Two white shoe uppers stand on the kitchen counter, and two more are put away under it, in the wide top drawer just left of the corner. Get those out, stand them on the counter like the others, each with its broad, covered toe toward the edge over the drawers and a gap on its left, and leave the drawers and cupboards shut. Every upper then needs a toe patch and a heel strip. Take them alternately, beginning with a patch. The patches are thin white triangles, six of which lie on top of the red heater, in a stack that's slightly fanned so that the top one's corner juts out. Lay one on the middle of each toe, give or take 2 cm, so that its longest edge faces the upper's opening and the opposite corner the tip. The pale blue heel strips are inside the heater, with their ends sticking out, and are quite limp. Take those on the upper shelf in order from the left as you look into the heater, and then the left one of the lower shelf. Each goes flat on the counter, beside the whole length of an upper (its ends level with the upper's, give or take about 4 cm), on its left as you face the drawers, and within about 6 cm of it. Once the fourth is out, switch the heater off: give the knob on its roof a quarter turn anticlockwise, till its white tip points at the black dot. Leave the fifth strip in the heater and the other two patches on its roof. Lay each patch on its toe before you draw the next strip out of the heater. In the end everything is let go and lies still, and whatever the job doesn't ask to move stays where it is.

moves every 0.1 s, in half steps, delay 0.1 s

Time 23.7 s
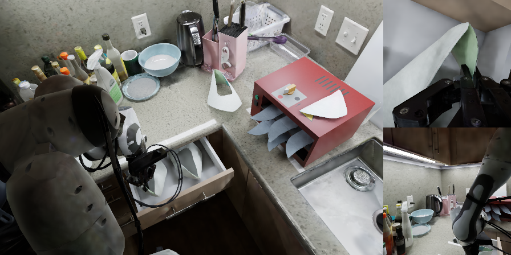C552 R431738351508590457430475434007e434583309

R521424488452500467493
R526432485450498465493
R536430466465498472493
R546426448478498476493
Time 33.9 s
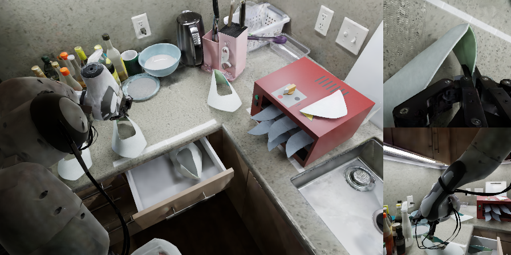C552 R405709425495596529566482573006e420589307

R506502506501506503493
R507502504
R505502504
R504502501
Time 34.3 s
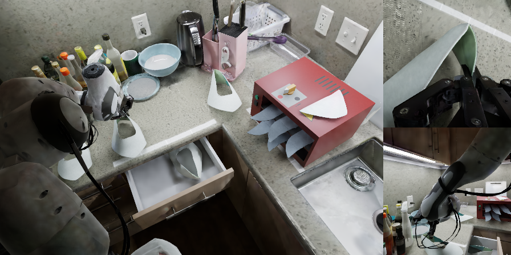C552 R405709426494595530568482571006e420589307

hold
hold
hold
hold
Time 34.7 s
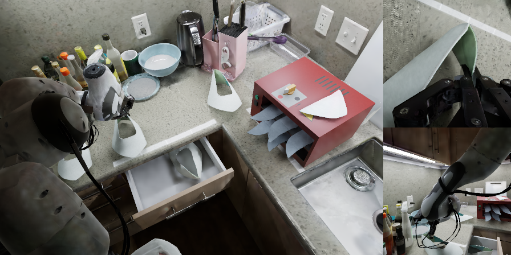C552 R406709426495595530569482570006e420589307

hold
R498500499500498500520
R498500499500498500520
R498500499500498500519
R498498499500498500510
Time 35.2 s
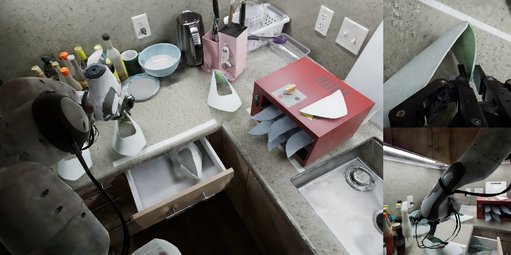C552 R406710426494595529569482570020e420589307

R497496501
R499496502
hold
hold
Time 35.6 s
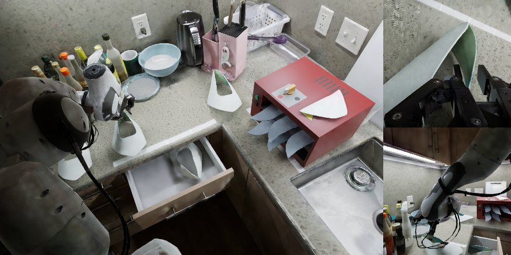C552 R406710426494595530569482571026e420589308

hold
hold
hold
hold
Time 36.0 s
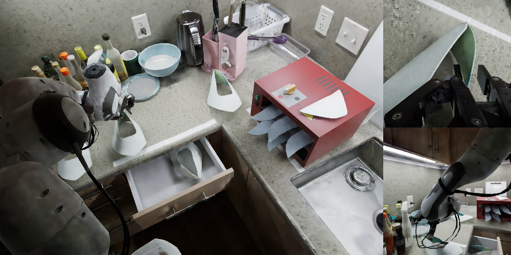C552 R406709426494595530568482571026e420589307

R502466486
R506434477
R516416463498492499500
R529410444496484501500
R535432431494468500500
R541454427492456499500
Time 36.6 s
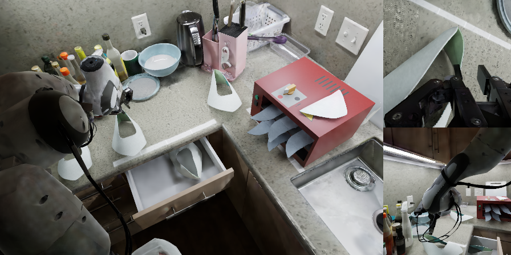C552 R407700426493595532564480574026e423584304

R542476428490450499500
R541490431490446499500
R540496435492444499500
R538498436492442499500
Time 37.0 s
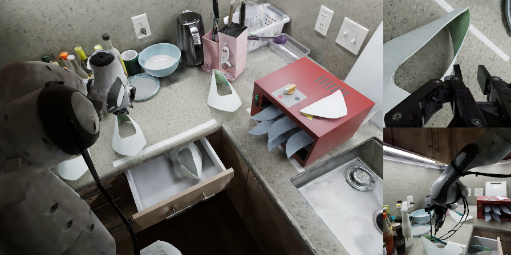C552 R412696421488595528547480586026e430578302

R536498436493442502500
R536496436493442502500
R534496435492444504500
R533496437492444504500
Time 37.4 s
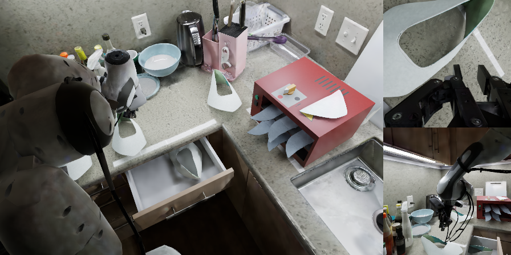C552 R420696416482596522515481597026e437575301

R533496437492444504500
R533496437493444502500
R532496439493442502500
R531498438493442502500
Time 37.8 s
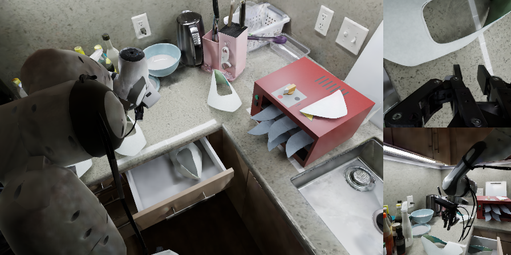C552 R427696410478596515486482597026e442573301

R532500439491442501500
R535502438492442499500
R536504440492442499500
R538504443492442499500
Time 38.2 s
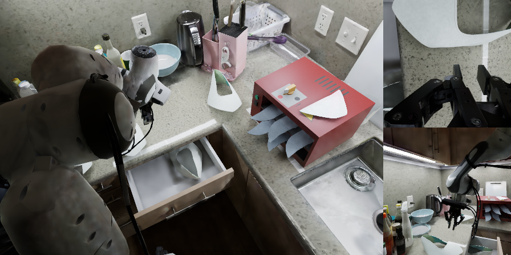C552 R432697405475597506458483589026e446572300

R537506445492442499500
R536506447494442498500
R535508450494442498500
R533510452494442500500
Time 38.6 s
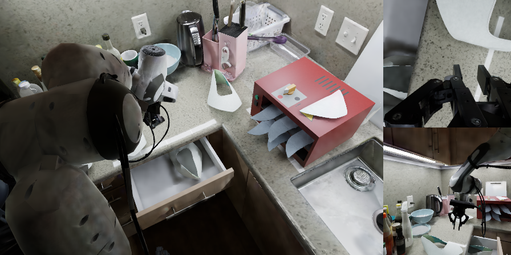C552 R438699400475597498434485574026e448572301

R532514454494442500500
R533516456493442502500
R534520459492442499500
R536524461492442499500
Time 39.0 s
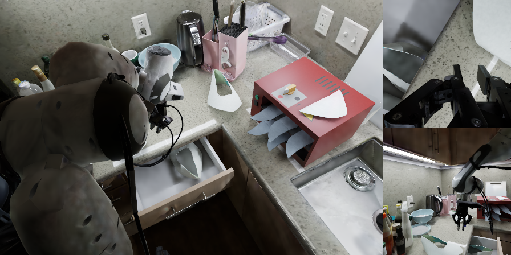C552 R444700395476597491415484551026e450572301

R535530465492442499500
R534532467492442499500
R534534467492442499500
R536534467492442499500
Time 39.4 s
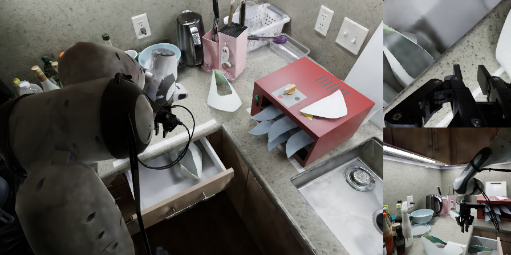C552 R448703391480597484405484528026e452573303

R536532467492442499500
R535530469492442499500
R535530469492442499500
R535530469492442499500
